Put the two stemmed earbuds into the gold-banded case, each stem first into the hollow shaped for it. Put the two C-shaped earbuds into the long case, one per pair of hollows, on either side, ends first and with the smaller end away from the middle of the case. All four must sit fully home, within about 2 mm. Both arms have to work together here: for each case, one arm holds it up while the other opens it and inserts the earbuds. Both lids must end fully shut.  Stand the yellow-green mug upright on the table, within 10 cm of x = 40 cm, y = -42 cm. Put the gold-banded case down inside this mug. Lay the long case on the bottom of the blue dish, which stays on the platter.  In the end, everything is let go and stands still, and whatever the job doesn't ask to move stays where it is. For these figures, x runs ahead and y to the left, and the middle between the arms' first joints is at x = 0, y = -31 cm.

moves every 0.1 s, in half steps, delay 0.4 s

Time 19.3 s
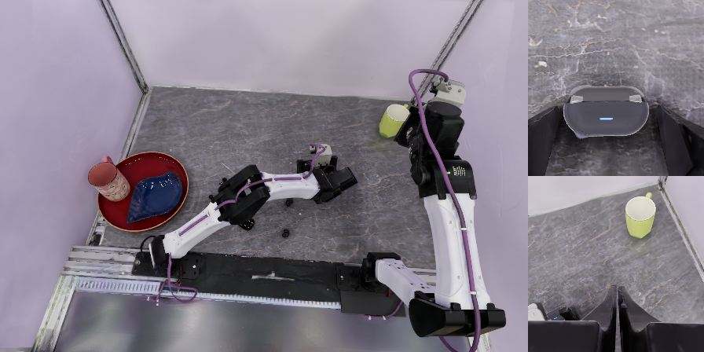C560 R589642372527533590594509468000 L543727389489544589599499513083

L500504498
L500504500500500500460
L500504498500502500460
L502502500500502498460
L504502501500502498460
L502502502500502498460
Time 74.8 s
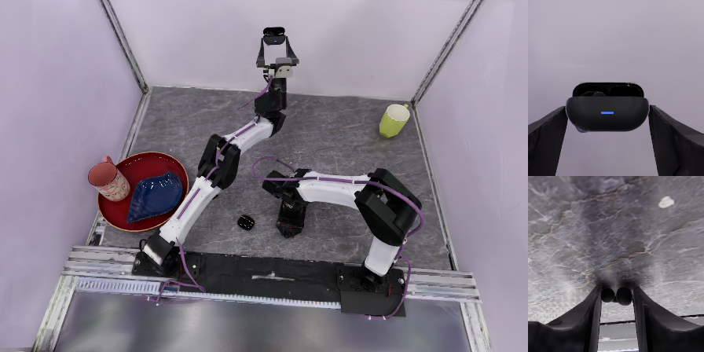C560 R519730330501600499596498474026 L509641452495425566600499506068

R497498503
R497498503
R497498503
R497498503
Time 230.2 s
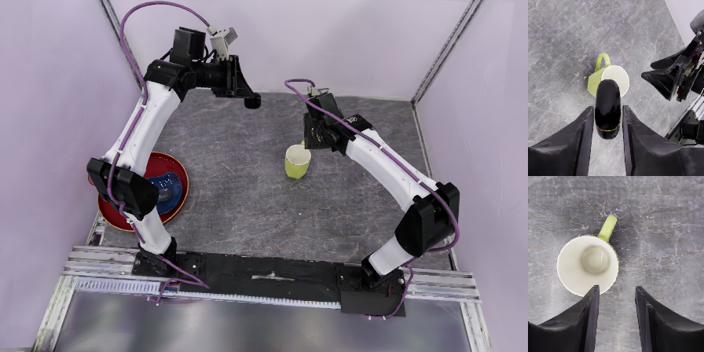C560 R539682387497574568600498507030 L492646398574550544567449445022

R590472511507518503500 L524562452493516551490
R590474509509518502500 L523566456495516550490
R588474509509516502500 L524576460497518552490
R588472507511516504500 L525580464499518551490
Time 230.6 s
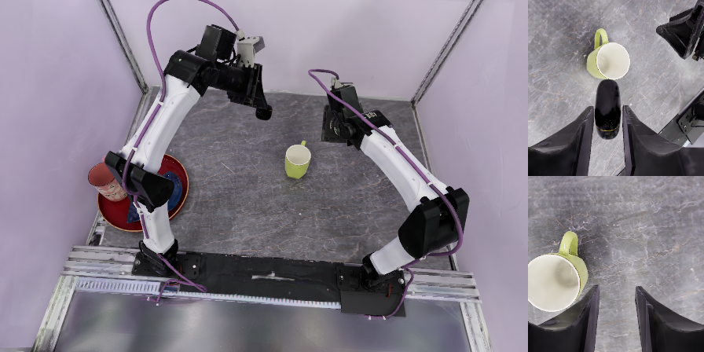C560 R553679391505572569600499494030 L501649391566565537571461442022

R586474508513516503500 L529588473501518549490
R582476509515516503500 L531594481500518547490
R575478508515514503500 L534610495500518545490
R574478508515512503500 L538624506502518545490
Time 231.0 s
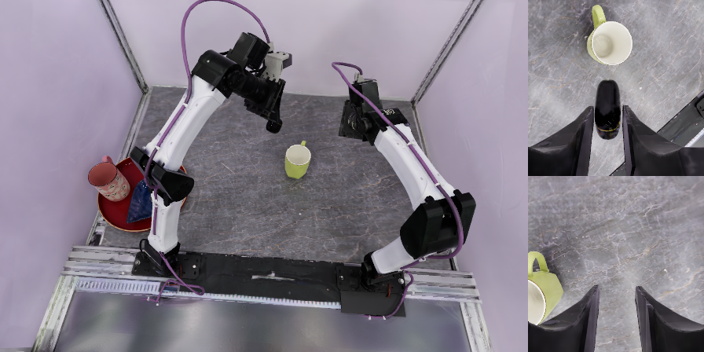C560 R567678394514571569598499481030 L510655384556577532572475435022

R571478507515512503500 L567640534507514531490
R569480505515512503500 L597644561516512515490
R558480502515510501500 L580574558522508497490
R551480501513508501500 L554498550529504483490
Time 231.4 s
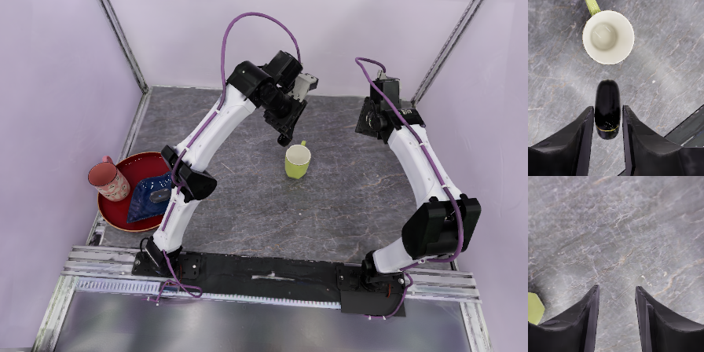C560 R580676395521569569595500470030 L519668382544585528568489428022

R541482499513506501500 L516464527521502485490
R536482498511504502500 L497458513516502490490
R524484497510500500500 L493456506512502491490
R514484497508498500500 L491470504509502496490
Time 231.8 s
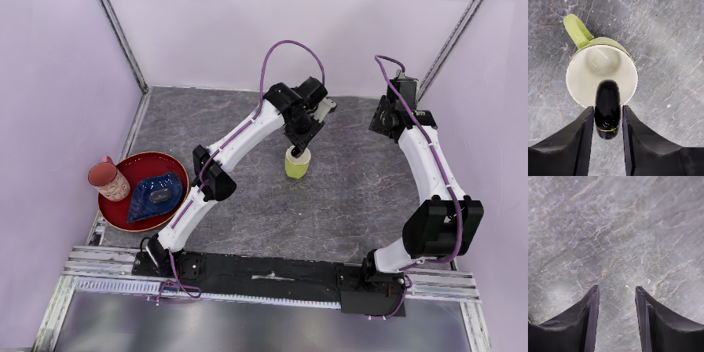C560 R591676396527567569592502462030 L531689386537589527564496424022

R505484497508496500500 L491482504506502499490
R503482497508496500500 L491484504506500501490
R503482497508496500500 L488486503
R505482497508498500500 L488484503
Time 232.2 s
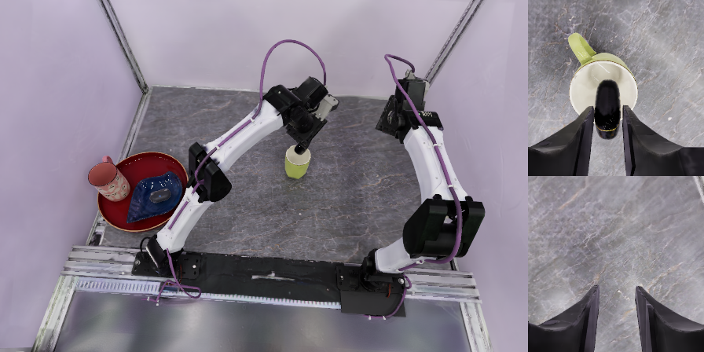C560 R596676396530566569591502458030 L533687388541586531564497423022

R505484497508498500500 L490484502
R504490499 L494482501
L496486501
R498502502 L496492501
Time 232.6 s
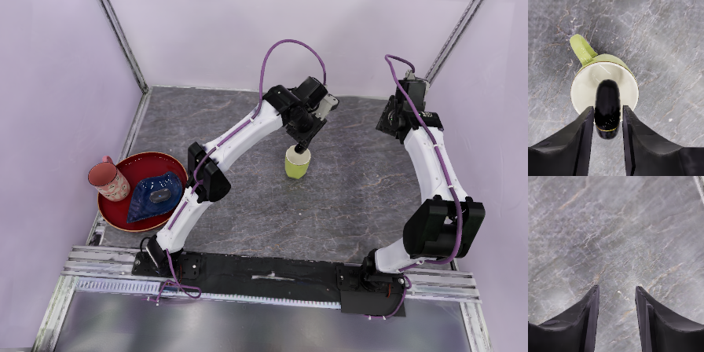C560 R596676396530566569591502459030 L533687388541585532564498423022

R500504502
R500506500 L500506500
R500504500 L500506500
R500504500 L500506500
